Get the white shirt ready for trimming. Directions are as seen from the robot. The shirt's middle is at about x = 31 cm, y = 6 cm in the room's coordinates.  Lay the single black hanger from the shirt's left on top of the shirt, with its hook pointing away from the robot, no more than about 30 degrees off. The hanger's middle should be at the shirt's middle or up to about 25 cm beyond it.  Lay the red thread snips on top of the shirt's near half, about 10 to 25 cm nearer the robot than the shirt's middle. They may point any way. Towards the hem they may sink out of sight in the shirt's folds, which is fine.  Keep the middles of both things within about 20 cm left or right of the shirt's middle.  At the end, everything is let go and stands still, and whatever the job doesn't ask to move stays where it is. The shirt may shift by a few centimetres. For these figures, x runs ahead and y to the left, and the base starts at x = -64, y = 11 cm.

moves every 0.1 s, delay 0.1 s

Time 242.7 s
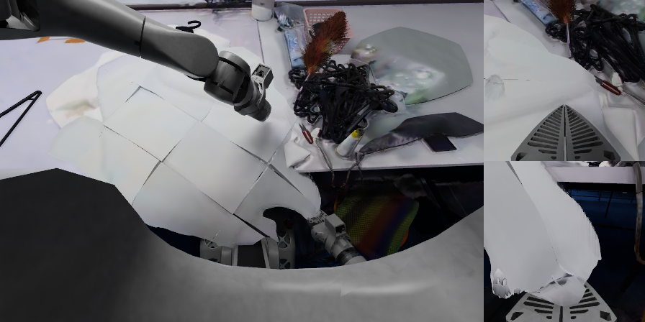C560 R565704314473547584595498532000e556594218 L520635374533581548582500443000e426512321 E500560

R495503492 L500506500
R495503492 L500507500
R495503492 L500506500
R495503492 L499507499
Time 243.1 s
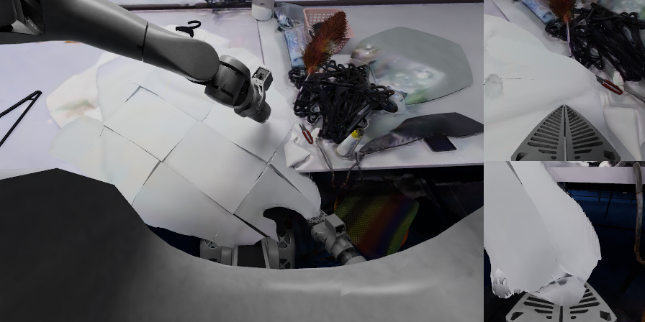C560 R565704314473547584595498532000e556594218 L520637374533581548582501443000e427513322 E500560

R495503492 L499507499
R495503492 L500500500
R495503492 L500500500
R495503492
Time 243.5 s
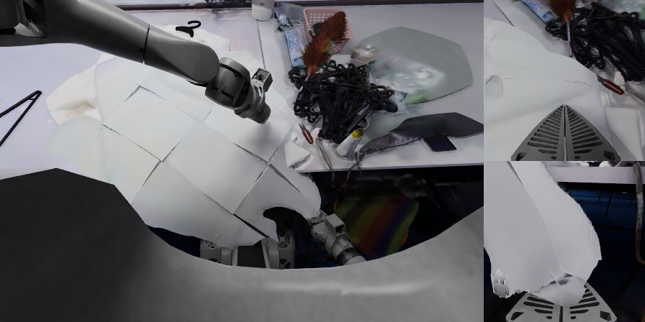C560 R565704314473547584595498532000e556594218 L520637375533581548582500443000e427514322 E500560

R495503492
R495503492
R495503492
R495503492
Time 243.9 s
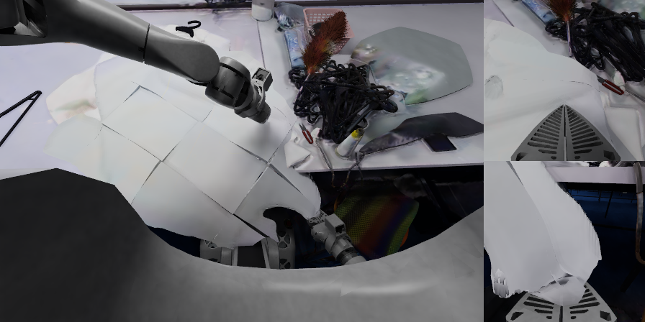C560 R565704314473547584595498532000e556594218 L520637375533581548582500443000e427514322 E500560

R495503492
R495503492
R495503492
R497503490498500501500
R498504487496501501500
R499504485496501500500
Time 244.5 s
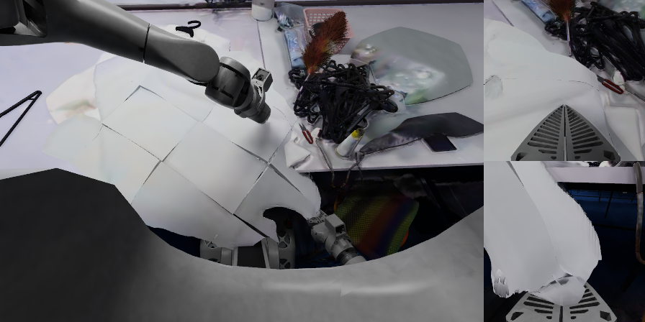C560 R565704313473547584595499531000e556594218 L520638374533581548582500443000e427514322 E500560

R499506483497501501500
R499507484497501501500
R498507486
R498507487
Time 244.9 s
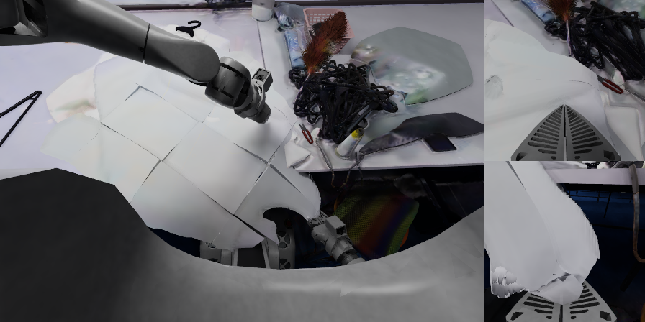C560 R565704312473546584595499531000e555594218 L520638374533581548582500443000e427514322 E500560

R498507488
R498507488
R498505491
R499503494
